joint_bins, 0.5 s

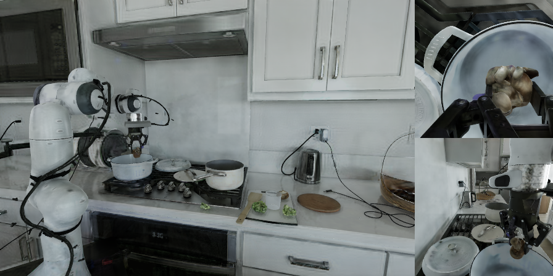R joints 23 3 27 -103 -2 104 -32, 370 428 202, -1 -3 -100, -99 15 1, 43. Camera 52 -815 476, 54 83 -16, 84 -55 -1

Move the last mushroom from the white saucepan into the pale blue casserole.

129 135 128 106 124 155 131 126
